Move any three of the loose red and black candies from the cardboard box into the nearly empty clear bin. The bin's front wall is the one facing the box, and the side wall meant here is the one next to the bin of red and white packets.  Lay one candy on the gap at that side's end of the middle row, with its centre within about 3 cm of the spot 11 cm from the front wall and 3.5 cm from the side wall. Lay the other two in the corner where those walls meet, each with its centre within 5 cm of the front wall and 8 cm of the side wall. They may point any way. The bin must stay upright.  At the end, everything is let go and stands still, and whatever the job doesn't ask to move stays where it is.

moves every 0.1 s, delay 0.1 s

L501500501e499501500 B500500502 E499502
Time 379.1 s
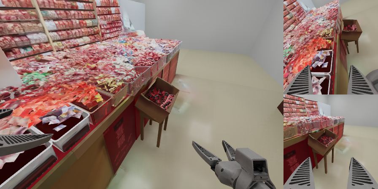C534 R568615330499537593600499501119e548563169 L421561308499563578586540469119e415539170 E500533

L503498502501501498500e497502502
L508496504502502495500e495506503
L510492507503502494500e492508505
L513490509504502492500e488509508
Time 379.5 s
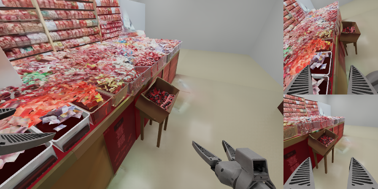C534 R568615330499537593600499501119e548563169 L423560309504561579588536468119e413540171 E500533

L517489510504504489500e486512510
L519486512505504488500e484515512
L520483513505505487500e482516515
L523483513505506485500e480518518
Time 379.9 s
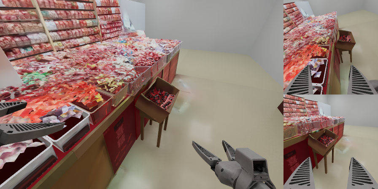C534 R568615330499537593600499501119e548563169 L431556314519555582591523464119e407545176 E500533

L524482513505506484500e479520521
L525481512504507484500e478520524
L525481512503507484500e476518527
L526482512502508483500e476517530
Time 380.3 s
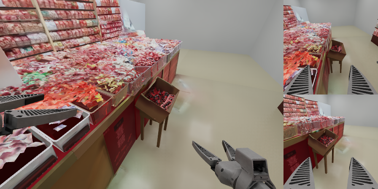C534 R568615330499537593600499501119e548563169 L441550319538544581590503457119e398553185 E500533

L526483512501509483500e476517533
L526484512499509484500e476515536
L526487512498509485500e476512539
L526490512496510486500e478511541
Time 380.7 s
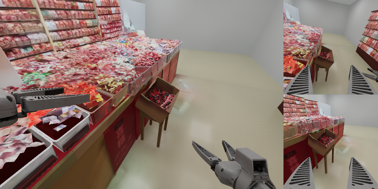C534 R568615330499537593600499501119e548563169 L452545324557535574582481446119e390558198 E500533

L526493511495510487500e480509543
L525496511494510489500e482506544
L525501511492510491500e483503544
L525505511491510492500e485499545
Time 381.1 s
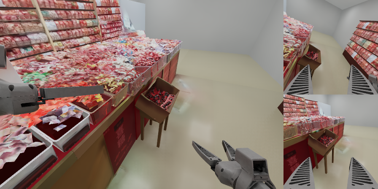C534 R568615330499537593600499501119e548563169 L463546328573531561569461439119e382561215 E500533

L524509511490509494500e487497544
L522513511489508496500e489494543
L519517511488508498500e491491542
L517521510487507500500e492489541
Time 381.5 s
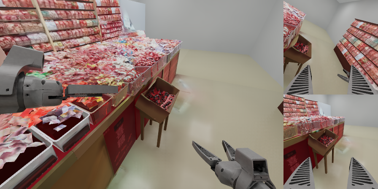C534 R568615330499537593600499501119e548563169 L472553332582535546557445439119e378560232 E500533

L513523510487505502500e494487538
L510526509488504503500e496486534
L506529509488504504500e497485531
L502531508487503505500e498483530
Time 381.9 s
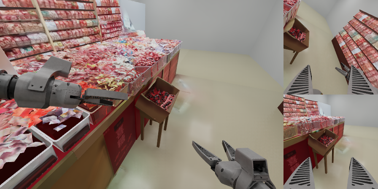C534 R568615330499537593600499501119e548563169 L478565335583545532555436447119e376555246 E500533

L497530508488501506500e499482527
L493531508488500507500e499483523
L490531506488500507500e500483521
L487529506490499507500e500484518
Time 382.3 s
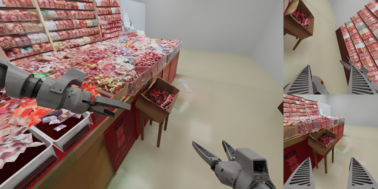C534 R568615330499537593600499501119e548563169 L475581338578559520562432461119e376548256 E500533

L485527506491498507500e500485515
L483526504491498507500e501486513
L482523504492498506500e501486512
L482519503493498506500e501488509
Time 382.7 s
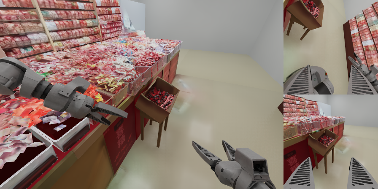C534 R568615330499537593600499501119e548563169 L470592339573567514568433470119e376544261 E500533

L483516502493498505500e501490507
L485513502495498504500e500491505
L487510503497498503500e500493503
L490508501497498503500e500495502
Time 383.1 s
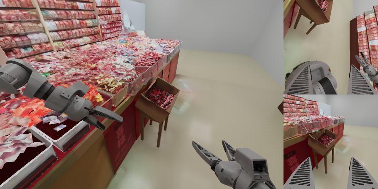C534 R568615330499537593600499501119e548563169 L464598339568572510572435478119e376541263 E500533

L494505500e500497501
L498500501e500499500
hold
hold
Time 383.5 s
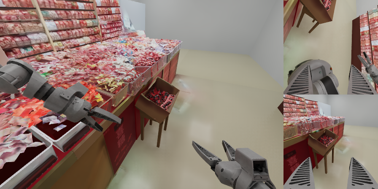C534 R568615330499537593600499501119e548563169 L463599339567574510574436479119e376540263 E500533

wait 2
B505501497
B510501494
B515502492
B519502491
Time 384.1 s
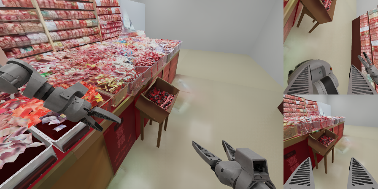C534 R569615331500537593600499501119e548563170 L463599340567574510574436479119e376540265 E500533

B521503490
B521503490
B522503490
B522503489
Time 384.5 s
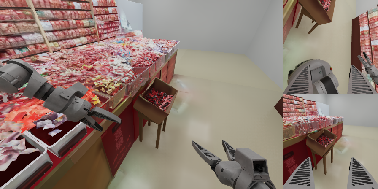C534 R572614327499537593600499501119e552562166 L467598337567574510574436479119e380539261 E500533

B522503489
B522503489
B522503489
B521503490
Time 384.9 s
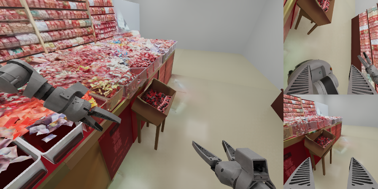C533 R570613328499537593600499501119e551561167 L465597337567574510574436479119e379538261 E500533

B521503490
B521503490
B522503490
B522504489
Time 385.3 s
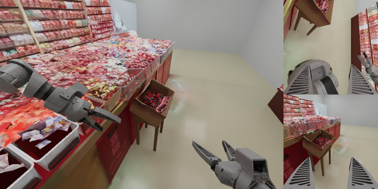C534 R572611329500537593600499501119e552559169 L467595339567574510574436479119e380536264 E500533

B522504489
B522504489
B522503489
B522503490
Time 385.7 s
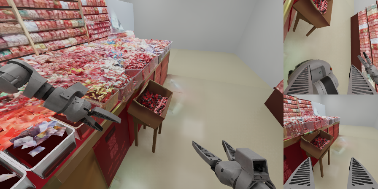C534 R572612324500537593600499501119e551560163 L467596334567574510574436479119e380537259 E500533

B522503490
B521503490
B521503489
B521503489
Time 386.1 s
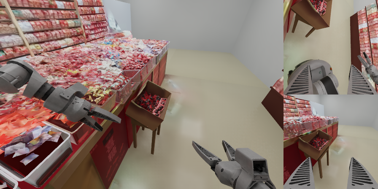C533 R573613327500537593600499501119e551562166 L467598337567574510574436479119e380539262 E500533

B521503489
B522503489
B522503490
B522503490
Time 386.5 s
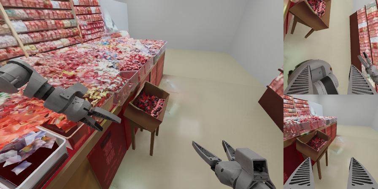C533 R572614328499537593600499501119e552562167 L467598338567574510574436479119e380539262 E500533

B522503490
B522503490
B522502489
B522502489
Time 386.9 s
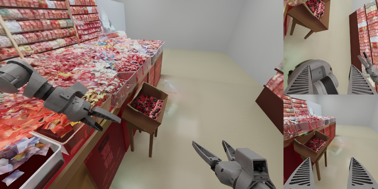C534 R574616328498537593600499502119e555564167 L468600336567574511574436480119e382541260 E500533

B522502489
B522502490
B522502490
B522501490
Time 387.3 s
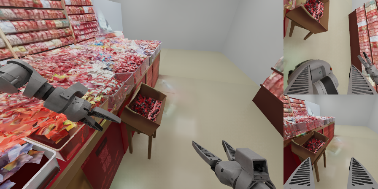C534 R570610323500537593600499501119e550558162 L465594332567574510574436479119e378535257 E500533

B522501489
B521501489
B521501489
B522501489
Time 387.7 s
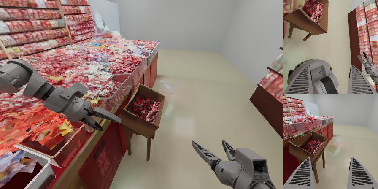C534 R572614327500537593600499501119e551562167 L466599337567574510574436479119e379539262 E500533

B522501490
B522501490
B522501490
B522501490
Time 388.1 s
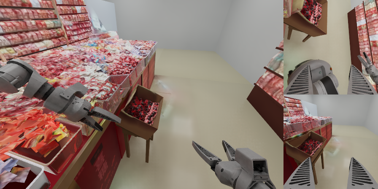C533 R572612326499537593600499501119e553560165 L467596335567574510574436479119e381537260 E500533

B522501490
B522501489
B522501489
B522501489
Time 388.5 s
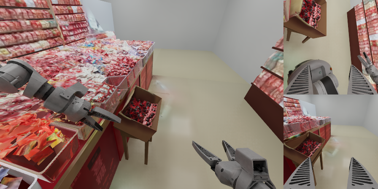C534 R571614327500537593600499501119e550562166 L466598337567574510574436479119e379539261 E500533

B522501489
B522501490
B522501490
B522501490
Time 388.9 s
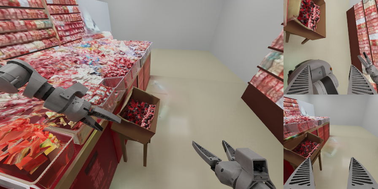C533 R570612329499537593600499502119e551560168 L465597338567574510574436480119e379537262 E500533

B522501489
B522501489
B522501489
B522501489
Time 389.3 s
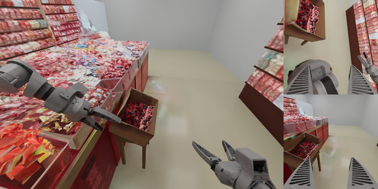C533 R569616330500537593600499501119e549564169 L464600340567574510574436479119e377541264 E500533

B522501490
B522501490
B522501490
B522501489
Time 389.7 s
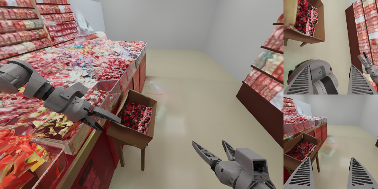C534 R574618327500537593600499501119e552566166 L468602337567574509574436479119e381543262 E500533

B522501489
B522501489
B522502490
B522502490
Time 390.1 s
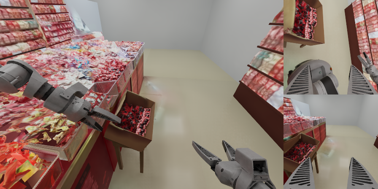C533 R571613330499537593600499501119e551561169 L466597340567574510574436479119e379538264 E500533

B522502490
B522501489
B522501489
B522501489
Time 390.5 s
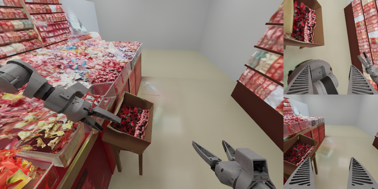C534 R569613325501537593600499499119e546561164 L464597336567574509573436478119e376538262 E500533

B522501490
B522501490
B522501490
B522501489
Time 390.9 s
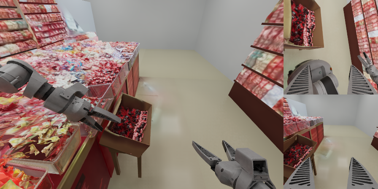C534 R573615327499537593600499502119e554563166 L468599336567574510574436479119e382540260 E500533

B522501489
B522502489
B522502490
B522502490
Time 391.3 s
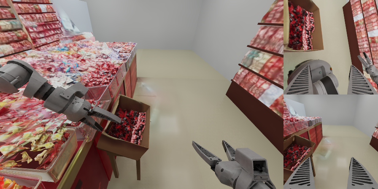C533 R573611327502537593600499499119e549559167 L468595339567574508573436477119e380536266 E500533

B522501490
B522501489
B522501489
B522501489
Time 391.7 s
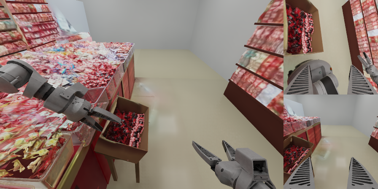C534 R573612328500537593600499501119e552560167 L468596338567574510574436479119e381537262 E500533

B522501489
B522501490
B523502490
B523502490
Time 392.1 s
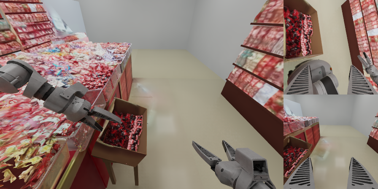C533 R571612327500537593600499501119e550560166 L465596337567574510574436479119e378537261 E500533

B523502490
B522502489
B522501489
B522501489
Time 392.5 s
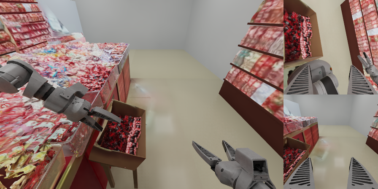C533 R573611330499537593600499501119e553559169 L468595339567574510574436479119e381536263 E500533

B522501490
B522501490
B522501490
B522502490
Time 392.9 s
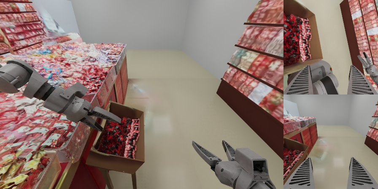C533 R572611323500537593600499501119e551559163 L467595333567574510574436479119e380536258 E500533

B522502489
B522502489
B517501492
B512500496
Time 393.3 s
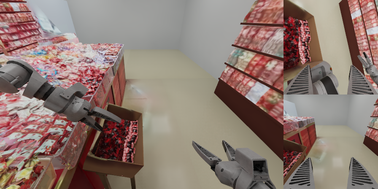C533 R574612327500537593600499501119e553561166 L468597337567574510574436479119e381538261 E500533

B508500498
hold
hold
hold
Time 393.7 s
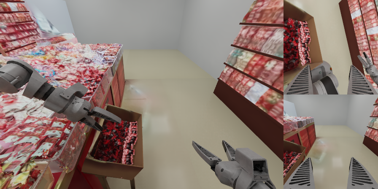C534 R575612326499537593600499502119e555560165 L470597335567574510574436479119e383538259 E500533

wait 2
L501501500e500501501
L504502503499499499500e501503503
L508505506498498497500e501506507
L512506510497497496500e502509510
L516509514496497496500e504512514
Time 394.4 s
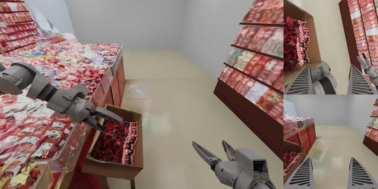C534 R575612326499537593600499502119e555560165 L473599336569572509572432483119e384540262 E500533

L521509517495496495500e505513518
L526509520495496495500e507514521
L531512521494496495500e509514524
L536513521494497496500e512514528
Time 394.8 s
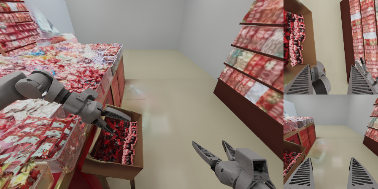C534 R575612326499537593600499502119e555560165 L483605342573568506568427494119e387545270 E500533

L541514521494497496500e514512531
L544516519494498498500e517510534
L547518517494499500500e520507537
L548521515495500502500e524503539
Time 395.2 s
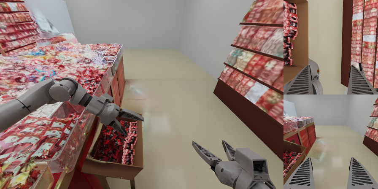C534 R575612326499537593600499502119e555560165 L502616347575567499567426505119e395549284 E500533

L547524513496501504500e526498540
L544526511497501506500e529494540
L539527511498502509500e531489539
L531530511500502511500e534485538
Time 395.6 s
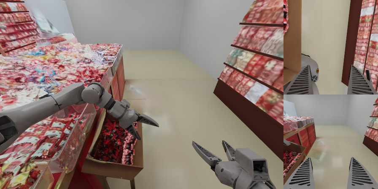C534 R575612326499537593600499502119e555560165 L516629348568573493573432509119e404548297 E500533

L522533512502502513500e534480535
L512534515504502515500e535477531
L502532521506502517500e535475528
L492530526508502518500e535473524
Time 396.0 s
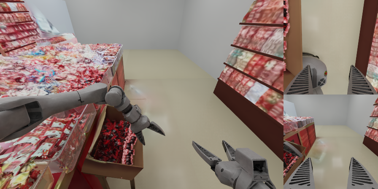C533 R570612326500537593600499500119e548561165 L516646351551586492586449505119e412541311 E500533

L481528530510502518500e533471520
L473522536511501518500e530471516
L467514542512500517500e528472512
L463509544512500516500e526473509
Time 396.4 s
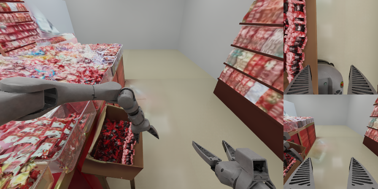C533 R570612326500537593600499500119e548561165 L504658362527596503596473499119e424531318 E500533

L462502545512501515500e523475507
L463497545512501514500e520478505
L467493540511500512500e517481503
L472492534509500509500e513484502
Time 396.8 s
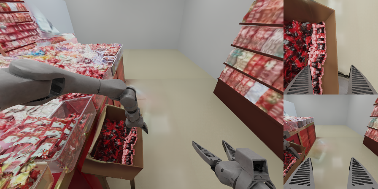C533 R570612326500537593600499500119e548561165 L489660378508598517600493496119e432523320 E500533

L480491527507500506500e509488501
L488493517505501504500e505493500
L496496508502501502500e502497500
L500499502
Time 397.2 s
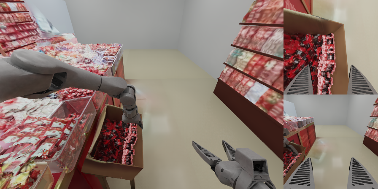C533 R570612326500537593600499500119e548561165 L483657385502597524600499496119e435520321 E500533

hold
hold
hold
L501505501500500500460
